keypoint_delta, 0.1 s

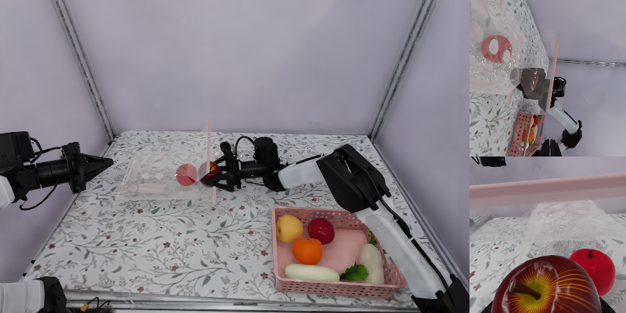R -79 568 588, -99 8 -6, -5 6 100, 72. L -327 429 490, 76 25 60, 18 -97 17, 0. Camera 668, -1 64 76, 100 1 0

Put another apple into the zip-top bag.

R496493501500498506500491494 L500500500
